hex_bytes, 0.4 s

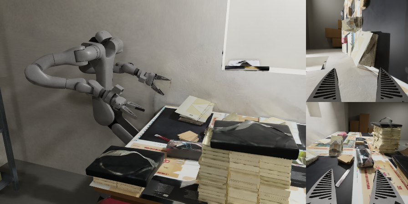R -80 630 1528, 87 39 -30, -32 -2 -95, 118. L 98 615 2012, 87 37 -32, -35 93 12, 119. Camera 806, 0 34 94, 100 0 0

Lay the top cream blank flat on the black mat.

8008008008008008000267A58869318AB7E385301E
